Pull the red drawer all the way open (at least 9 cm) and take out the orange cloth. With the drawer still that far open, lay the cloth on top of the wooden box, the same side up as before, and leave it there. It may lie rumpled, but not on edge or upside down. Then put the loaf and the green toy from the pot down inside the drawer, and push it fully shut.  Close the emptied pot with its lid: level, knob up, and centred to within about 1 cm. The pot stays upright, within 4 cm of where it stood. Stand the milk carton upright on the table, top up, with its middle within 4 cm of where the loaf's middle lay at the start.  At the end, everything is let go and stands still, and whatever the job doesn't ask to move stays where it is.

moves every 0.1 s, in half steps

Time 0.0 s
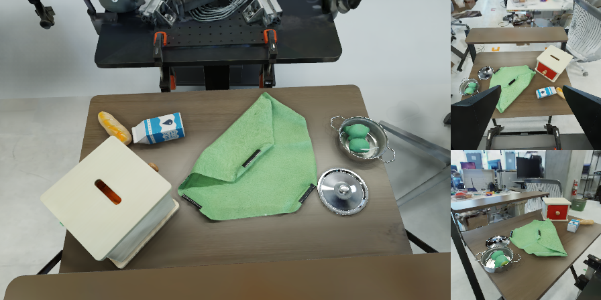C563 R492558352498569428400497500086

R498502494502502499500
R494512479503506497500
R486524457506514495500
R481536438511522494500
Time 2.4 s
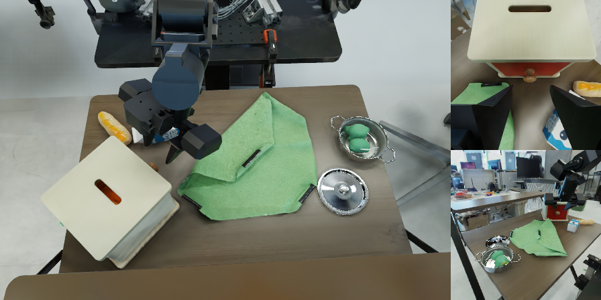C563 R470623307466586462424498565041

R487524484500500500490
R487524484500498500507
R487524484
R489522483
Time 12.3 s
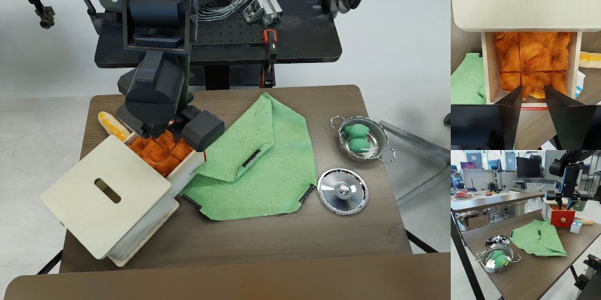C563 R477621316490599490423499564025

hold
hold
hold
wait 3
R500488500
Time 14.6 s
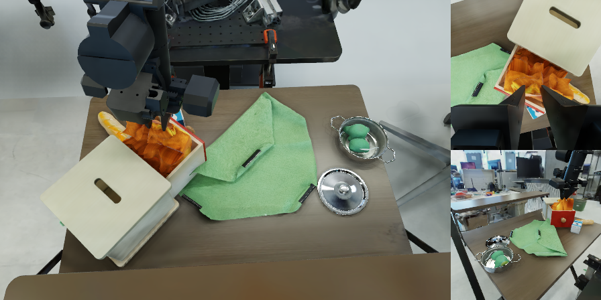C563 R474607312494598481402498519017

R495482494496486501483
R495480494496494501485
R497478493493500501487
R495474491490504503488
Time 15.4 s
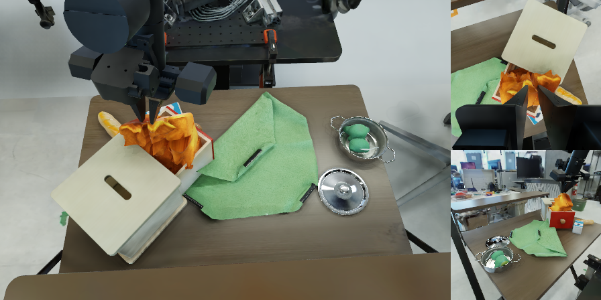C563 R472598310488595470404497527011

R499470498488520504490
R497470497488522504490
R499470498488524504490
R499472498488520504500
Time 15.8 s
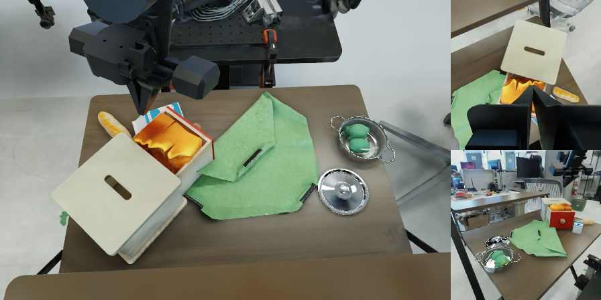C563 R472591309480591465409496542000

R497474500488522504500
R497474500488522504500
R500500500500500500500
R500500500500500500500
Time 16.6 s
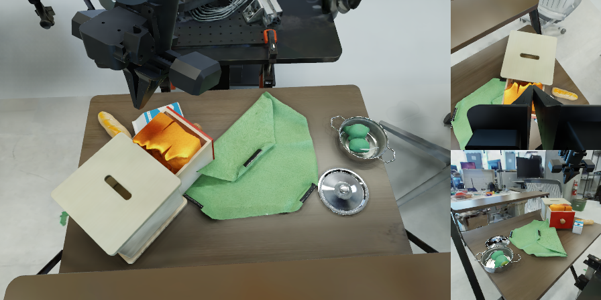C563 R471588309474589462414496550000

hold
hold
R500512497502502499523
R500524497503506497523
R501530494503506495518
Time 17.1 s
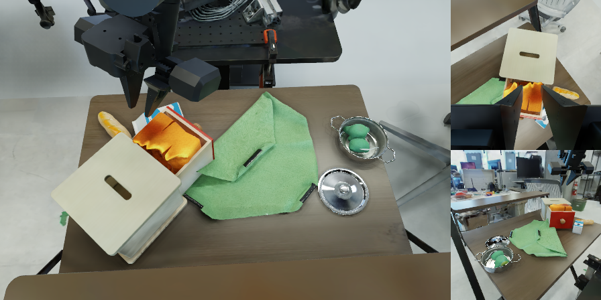C563 R471590309474589464414496551025

R501530494503506495500
R501530494505506496500
R501526494503508497500
R501526494502508496500
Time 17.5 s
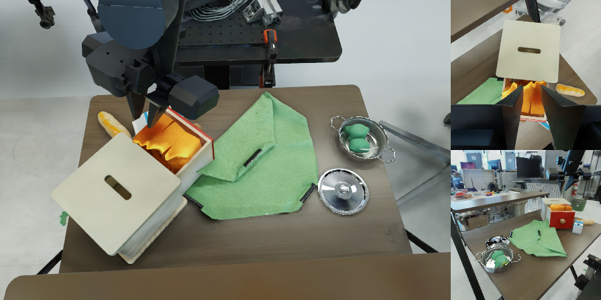C563 R471597308475591468417497556023

R499520496
R499518496503504497522
R502520496503504497522
R502518496502504496512
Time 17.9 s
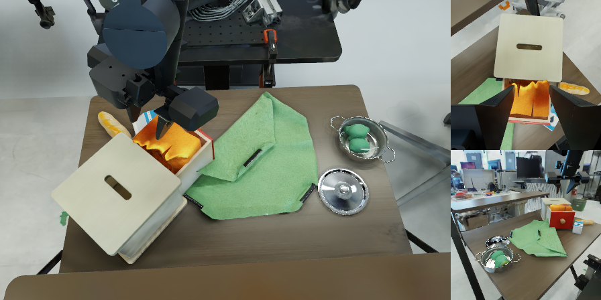C563 R471601307476592470419497558047

R502518499
R500514497502502499500
R500514497502504499500
R499512496
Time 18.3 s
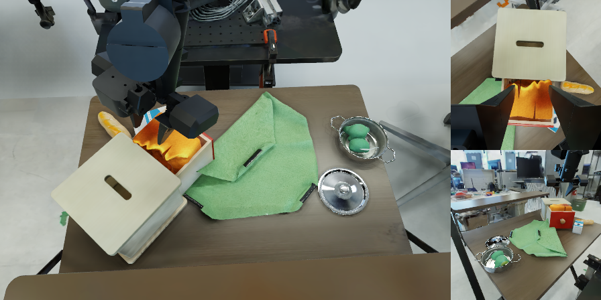C563 R471604307476593471420498560046

R500510497502502499500
R502510499
R500510497502502499500
R500508497500504497500
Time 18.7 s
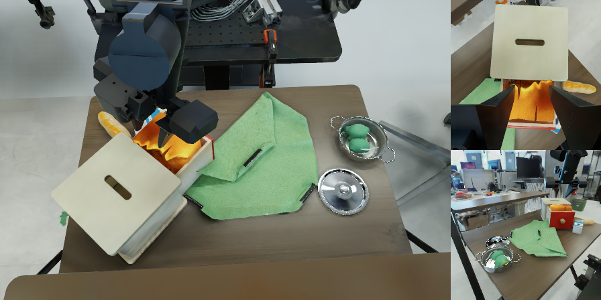C563 R471606306477593473420498561046

R500510497
R502510499
R502508499502502499500
R502508499
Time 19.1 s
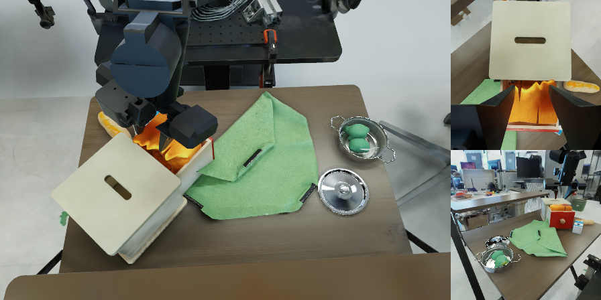C563 R471608306477594473422498562046

R499508498
R499510498502502499500
R500510497
R500506497
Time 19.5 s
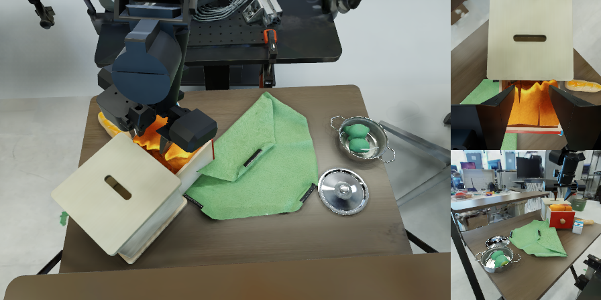C563 R471609306477594474422498563046

hold
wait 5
R500504500
R500508500
R500512500
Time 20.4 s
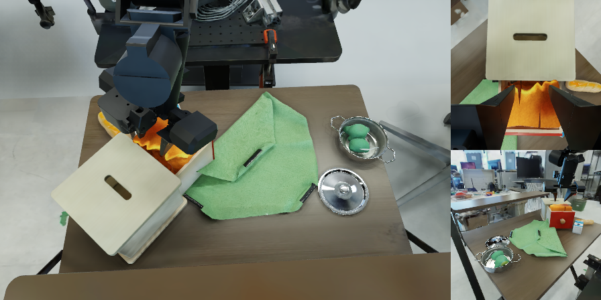C563 R471610306477594474422498563046

R500510500
R502508499
R500512500
R499510498
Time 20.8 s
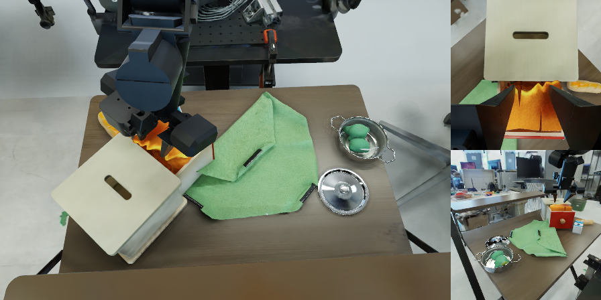C563 R471612306477594474422498563046

R499512498
R500510500
R498510501
R500510500
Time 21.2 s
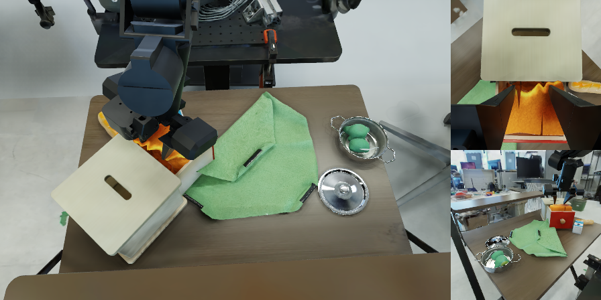C563 R471614306477594474422498563046

R500508497502502499500
R500508497
R500508500
R498504501
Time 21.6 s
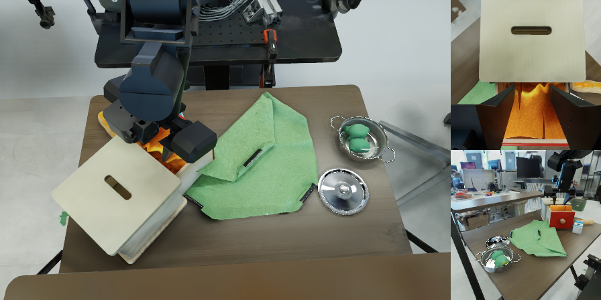C563 R471615305478594475423498564046

hold
hold
hold
hold
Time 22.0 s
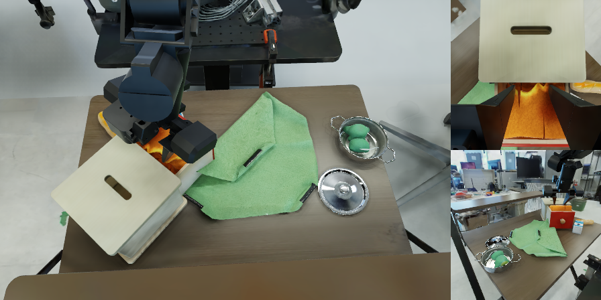C563 R471615305478594475423498564046

hold
R500502500500500500460
R502502499500500500460
R501500502500500500468
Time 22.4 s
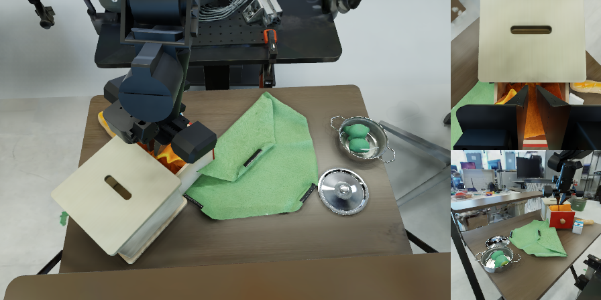C563 R471616305478594475423498564005

R500498500498500501490
hold
hold
hold
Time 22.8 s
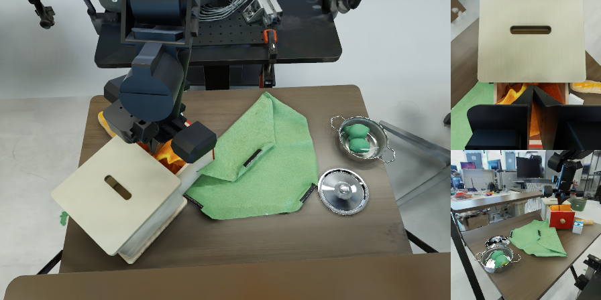C563 R471616305477594475423498564000

hold
hold
hold
hold
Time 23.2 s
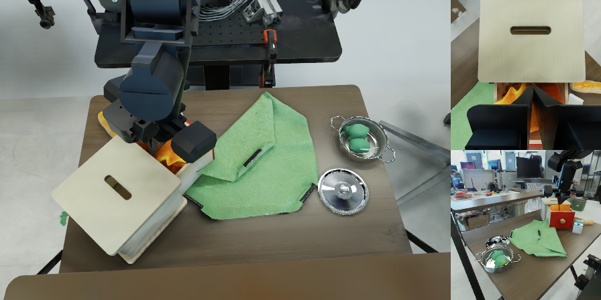C563 R471616305477594475423498564000

hold
hold
R492502506
R486500514
R484502518
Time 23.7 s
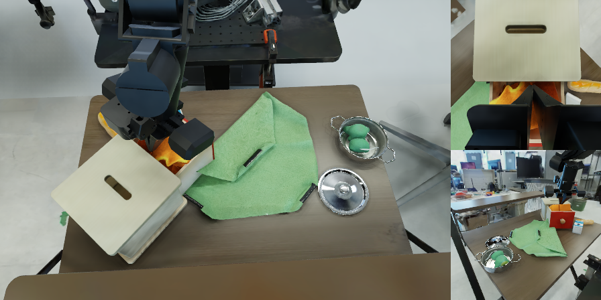C563 R470616307477594475423498564000

R483500517
R494488512
R502476509
R505480503
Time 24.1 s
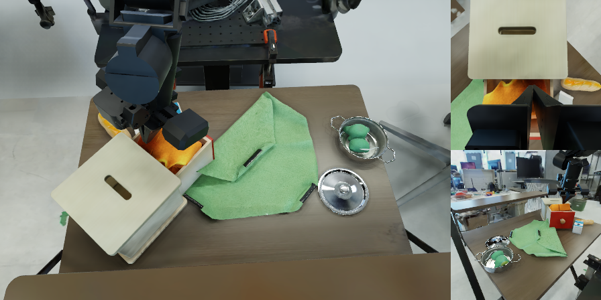C563 R468614309477594475423498564000

R507482502502500499514
R513480503502500499510
R518478503503500497540
R524480501502500496530
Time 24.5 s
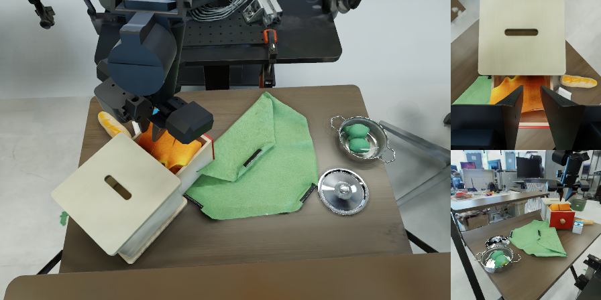C563 R470609310478594476423498564023

R526480500502500496520
R524484501
R513492500
R503500500
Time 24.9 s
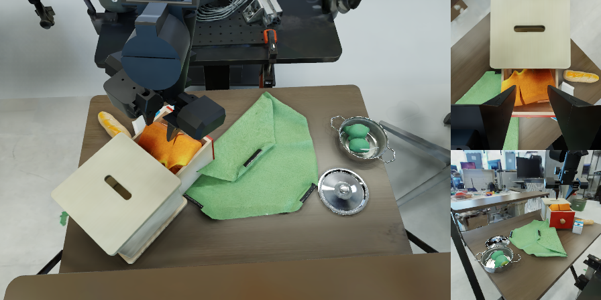C563 R475606310480595477423499563043

R502498499
hold
hold
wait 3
R495510494
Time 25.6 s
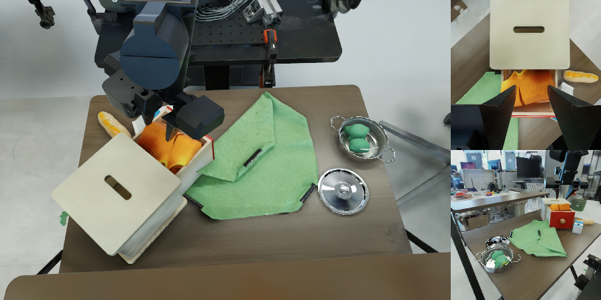C563 R474606310479595477423499564043

R490518490
R489524486
R489524486498500501500
R492514491
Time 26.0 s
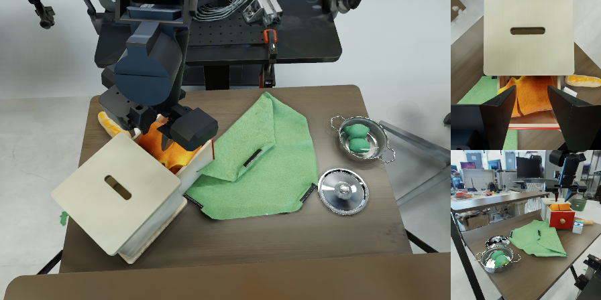C563 R472611308479595476423499564043

R499512498
R503510503502500499500
R505510506505498496500
R506504508
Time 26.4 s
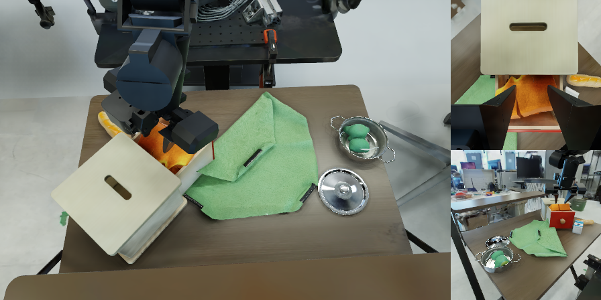C563 R472613308480595477423499564043

R513506513505500496500
R517506517507500497500
R514502514505500496500
R514502514505500496500
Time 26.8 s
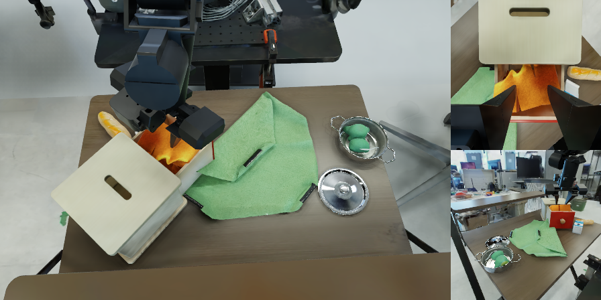C563 R475613311482597481422498563043

R513502513
R510500512503500497500
R512502511
R510502510502500496500
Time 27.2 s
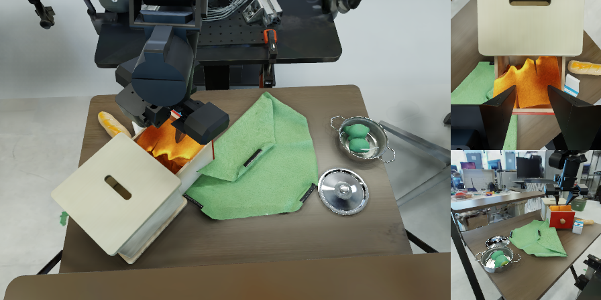C563 R477614313484597483423498563043

R510504510
R509504508503500497500
R508504507
R507502505503500497500
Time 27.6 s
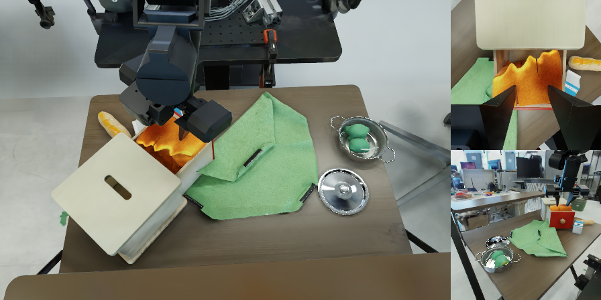C563 R479614315485598485423498563043

R506504508
R506504508
R505504506
R505504503502500499500
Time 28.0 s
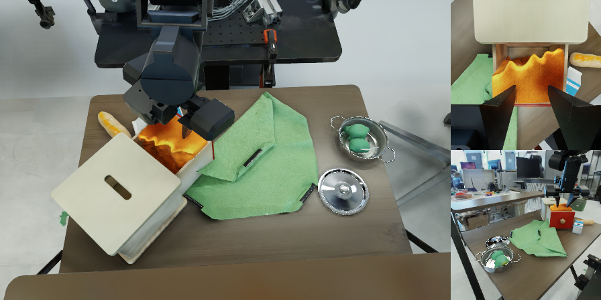C563 R480615316486598486423498563043

R504504505
R507504505502500499500
R505508506
R504506502500500497500
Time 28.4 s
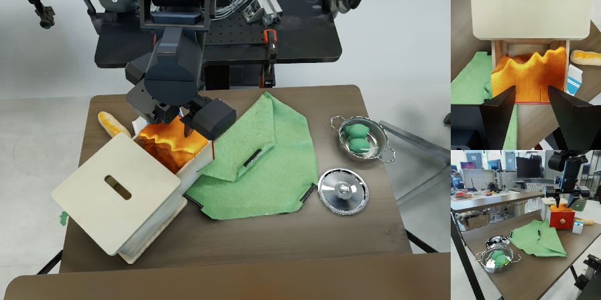C563 R480616317486598486423498563043

R503506503
R504506505502500499500
R505508506
R503506503
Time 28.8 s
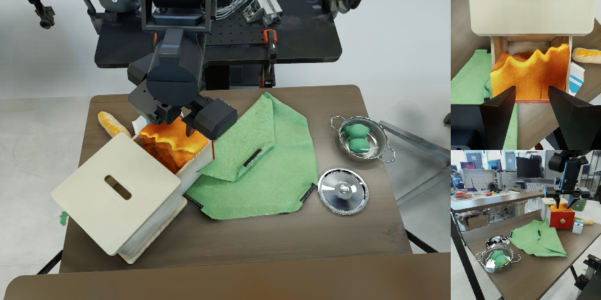C563 R481617318487598487423499563043

R503506503
hold
hold
hold
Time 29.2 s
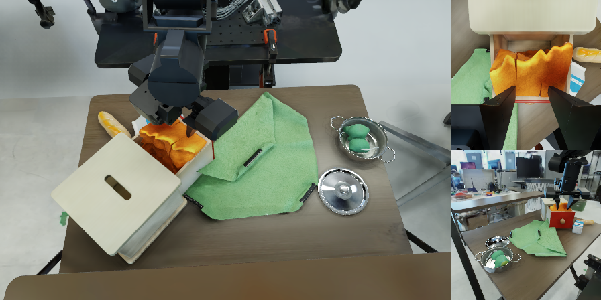C563 R481617318487598487423499563043

hold
hold
hold
hold
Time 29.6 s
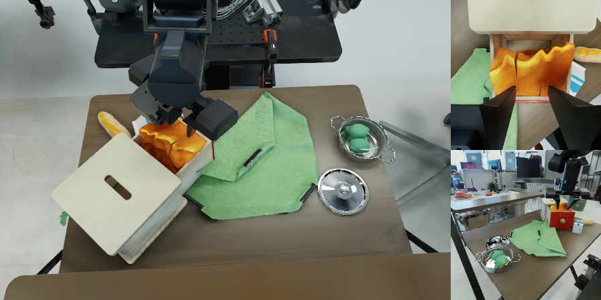C563 R481617318487598487423498563043

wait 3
R500506500503500497500
R502510499
R502512499
R502512499502500499500
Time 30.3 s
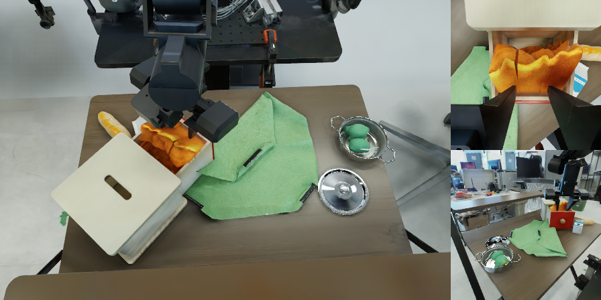C563 R482619318489599488422499563043

R500496497
R497480497498500501500
R499468498
R500468500497500503500
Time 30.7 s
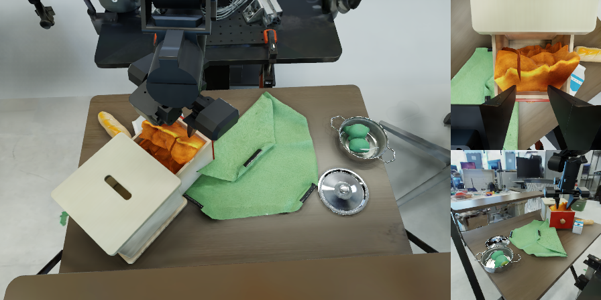C563 R482615318488599488422498563043

R499468498495502504500
R499470498
R499472498
R497476497497500503500
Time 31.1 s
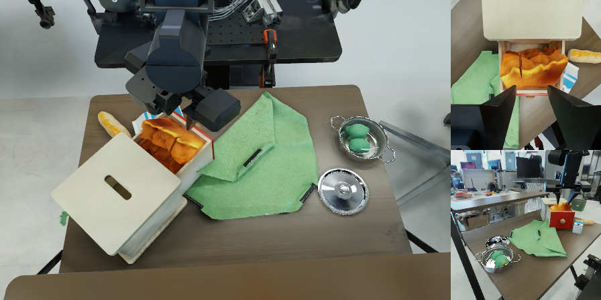C563 R482610318487598487423498564043

R496478495
R492484491497500503500
R490488488494500502500
R492496491
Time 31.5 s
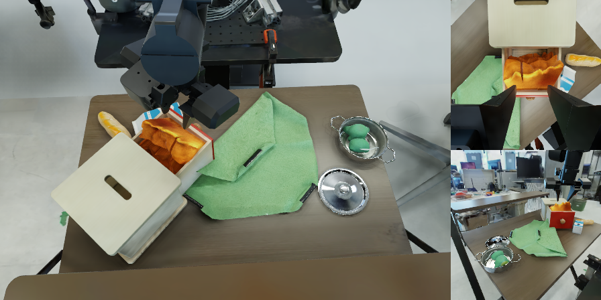C563 R481607316485598484423499564043

R492500491
R493498488497500503500
R491498489
R492500491
